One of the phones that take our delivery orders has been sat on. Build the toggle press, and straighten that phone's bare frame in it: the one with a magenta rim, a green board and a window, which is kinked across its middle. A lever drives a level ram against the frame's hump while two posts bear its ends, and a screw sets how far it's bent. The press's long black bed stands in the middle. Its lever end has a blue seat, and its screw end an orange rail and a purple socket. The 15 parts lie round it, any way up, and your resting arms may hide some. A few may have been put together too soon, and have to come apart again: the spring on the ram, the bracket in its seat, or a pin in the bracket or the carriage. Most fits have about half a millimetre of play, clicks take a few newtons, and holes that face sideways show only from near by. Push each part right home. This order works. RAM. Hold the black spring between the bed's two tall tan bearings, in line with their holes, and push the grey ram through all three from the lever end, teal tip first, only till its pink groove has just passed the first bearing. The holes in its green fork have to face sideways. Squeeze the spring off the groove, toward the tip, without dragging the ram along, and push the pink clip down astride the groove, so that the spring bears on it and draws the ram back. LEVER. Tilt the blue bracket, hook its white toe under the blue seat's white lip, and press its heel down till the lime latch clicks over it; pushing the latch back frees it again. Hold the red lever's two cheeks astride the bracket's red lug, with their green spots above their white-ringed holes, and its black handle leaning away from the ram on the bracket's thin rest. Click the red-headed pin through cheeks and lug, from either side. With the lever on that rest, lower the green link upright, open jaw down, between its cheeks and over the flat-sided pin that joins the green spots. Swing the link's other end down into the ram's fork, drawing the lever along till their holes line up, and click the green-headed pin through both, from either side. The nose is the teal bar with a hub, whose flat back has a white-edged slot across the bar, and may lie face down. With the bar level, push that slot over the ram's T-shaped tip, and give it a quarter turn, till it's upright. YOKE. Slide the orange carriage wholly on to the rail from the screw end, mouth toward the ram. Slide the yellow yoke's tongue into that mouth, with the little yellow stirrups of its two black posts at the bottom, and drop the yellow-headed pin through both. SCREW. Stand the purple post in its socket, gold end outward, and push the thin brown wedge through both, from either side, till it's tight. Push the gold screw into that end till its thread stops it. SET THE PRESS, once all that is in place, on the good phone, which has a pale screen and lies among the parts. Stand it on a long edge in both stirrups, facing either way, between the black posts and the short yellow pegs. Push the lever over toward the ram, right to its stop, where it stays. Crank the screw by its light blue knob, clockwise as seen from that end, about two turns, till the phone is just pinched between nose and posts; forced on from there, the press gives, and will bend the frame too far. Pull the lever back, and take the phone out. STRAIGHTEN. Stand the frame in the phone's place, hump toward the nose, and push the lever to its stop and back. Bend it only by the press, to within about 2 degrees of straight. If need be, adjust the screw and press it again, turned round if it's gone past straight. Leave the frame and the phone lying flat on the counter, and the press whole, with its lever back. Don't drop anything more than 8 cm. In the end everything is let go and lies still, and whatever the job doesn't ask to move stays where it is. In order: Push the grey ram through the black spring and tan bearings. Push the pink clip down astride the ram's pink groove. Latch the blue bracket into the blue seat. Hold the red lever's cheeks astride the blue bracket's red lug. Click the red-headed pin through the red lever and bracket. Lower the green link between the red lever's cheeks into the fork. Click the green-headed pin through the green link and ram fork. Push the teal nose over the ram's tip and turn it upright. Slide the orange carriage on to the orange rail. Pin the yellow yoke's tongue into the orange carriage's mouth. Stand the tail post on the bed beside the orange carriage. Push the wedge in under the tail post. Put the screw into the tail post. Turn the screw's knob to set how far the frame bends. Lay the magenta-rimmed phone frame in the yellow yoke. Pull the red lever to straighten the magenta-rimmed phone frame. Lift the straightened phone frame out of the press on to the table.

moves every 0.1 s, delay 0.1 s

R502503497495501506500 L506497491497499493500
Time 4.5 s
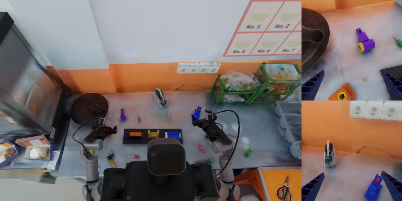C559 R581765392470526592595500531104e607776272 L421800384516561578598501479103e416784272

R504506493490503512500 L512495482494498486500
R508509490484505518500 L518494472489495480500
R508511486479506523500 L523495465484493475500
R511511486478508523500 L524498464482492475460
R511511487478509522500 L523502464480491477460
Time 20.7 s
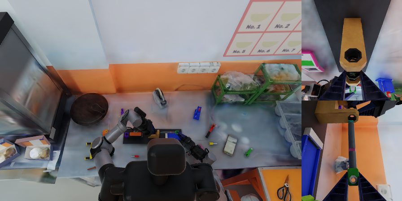C559 R546807371427500568499400500018e597780259 L507807370547588500501500600025e426760327

R496500499500500501490
R496500499
R497501499
hold
hold
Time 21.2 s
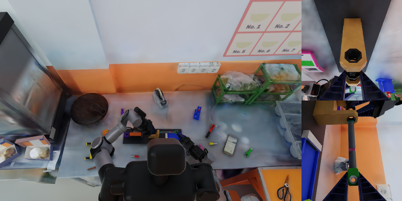C559 R545807371427499569500400500018e596781259 L507807370547588500501500600025e426760327

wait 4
R497500500
R495500500
R495500500
R496499500
R495500500
R495500500
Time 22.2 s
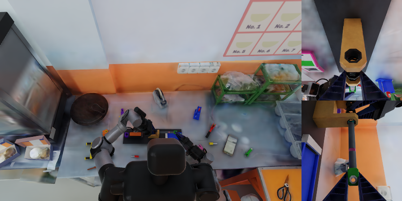C559 R543807371427499568501400500018e595781258 L507807370547588500501500600025e426760327

R494500500
R493500500
R495500500
R495500500
R494501500
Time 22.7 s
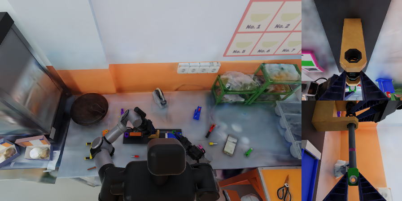C559 R540807371427499569501400500018e594782258 L507807370547588500501500600025e426760327

R494500500
R494500500
R494500500
R494500500
R494500500
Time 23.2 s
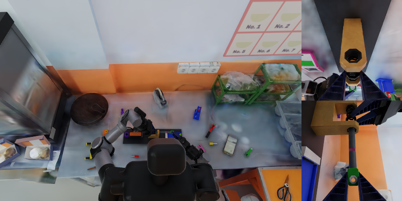C559 R537807371427499568501400500018e593782258 L507807370547588500501500600025e426760327

R493500500
R493500500
R494500500
R494500500
R493500500
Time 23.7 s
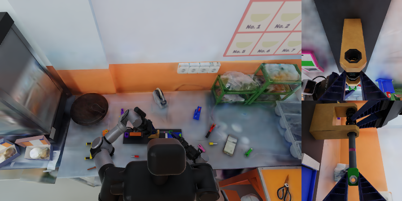C559 R534807371427499569501400500018e592783258 L507807370547588500501500600025e426760327

R491500499
R500500500
R500500500500500500490
hold
hold
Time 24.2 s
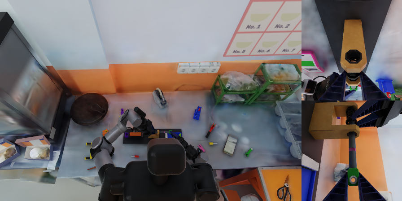C559 R533807371428500569500400500018e591783258 L506807370546589500501500600025e426760327

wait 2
L502499500
L502499500
L502499500
L502499500
L502499500
L502499500
L502499500
L502499500
L502499500
L502499500
R499500499500501500490 L502499500
R499500498500503500490 L502499500
R499499498
R501498499
R498498500
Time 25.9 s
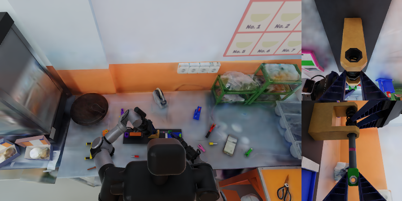C559 R533807371430500571500400500018e590783256 L507807370547588500501500600025e426760327

R496499501
R494499501
R494499500
R494499500
R494499500
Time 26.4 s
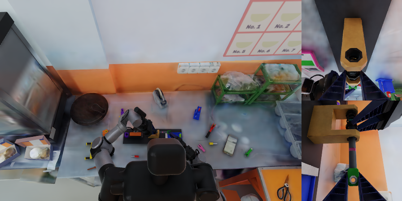C559 R530807371430500571500400500018e589783257 L507807370547588500501500600025e426760327

R494499500
R493499500
R493499500
R493499500
R494500501
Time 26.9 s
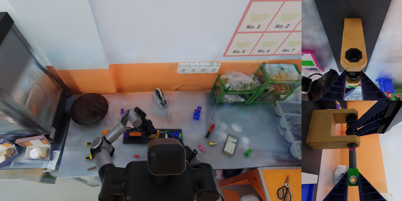C559 R527807371430500571500400500018e588784257 L507807370547589500501500600025e426760327

R494500500
R494500500
R493500500
R493500500
R494500500
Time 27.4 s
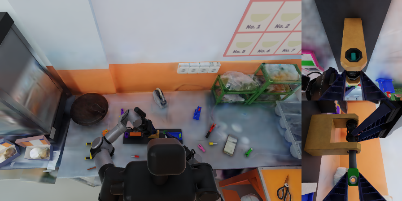C559 R523807371430500571501400500018e586785257 L507807370547589500501500600025e426760327

R494500500
R494500500
R494500500
R493500500
R496500500e503500503
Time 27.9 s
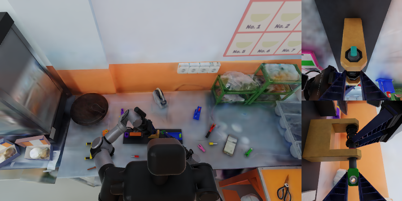C559 R520807371430500571501400500018e585785257 L507807370547589500501500600025e426760327

Re504499503
hold
hold
hold
R501500501500500500514
R501500501500500500509
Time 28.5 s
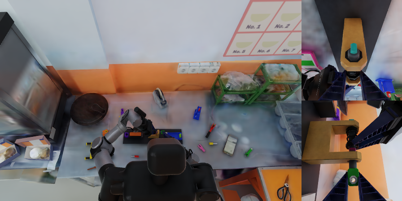C559 R519807371430500571500400500019e585785258 L507807370547589500501500600025e426760327

R501500500500500500507
hold
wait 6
R505501495
R511501489
R518498483502499497500
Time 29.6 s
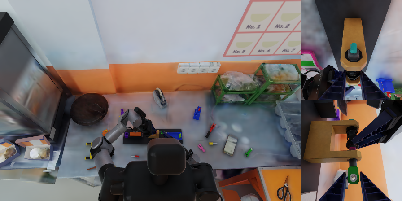C559 R520807370429499571501400500027e586785257 L507807370547589500501500600025e426760327

R521494480505498494500
R516490487510497489500
R510487495513496486500
R507484498515495485500
R507485498515495484500
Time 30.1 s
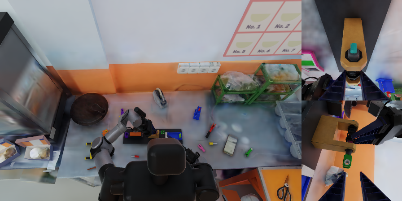C559 R528803363426502567483403484027e592780251 L507807370547589500501500600025e426760327

R507487498514495485500
R507488498514494486500
R508490498514494485500
R508490499515494485500
R508490498515494485500
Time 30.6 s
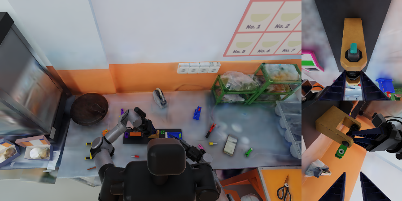C559 R532798361421508560460418458027e599776253 L507807370547589500501500600025e426760327

R509490498515494485500
R510491497516493484500
R511492498517492484500
R512493498518491483500
R514494498519491482500
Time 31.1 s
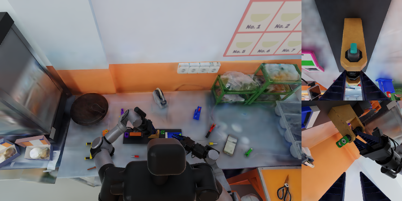C559 R537793359417516553447448432027e605773256 L507807370547589500501500600025e426760327

R516495497521490480500
R518496496522489478500
R519498496522488478500
R519499496522486479500
R520501497522486479500
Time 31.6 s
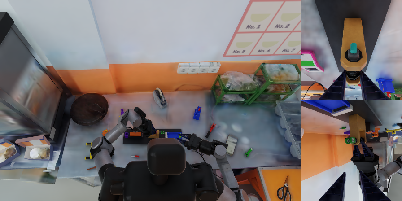C559 R545792357415529545452494413027e612768259 L507807370547589500501500600025e426760327

R521502497522486480500
R521504496522485480500
R522505496521484479500
R522506496520483480500
R522507496520483480500
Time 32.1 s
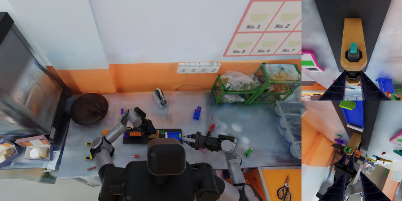C559 R556794353419548535491547412027e618763265 L507807370547588500501500600025e426760327

R523509495520483480500
R523509495520481481500
R523510495518480481500
R524510496518481480500
R523511495517480480500
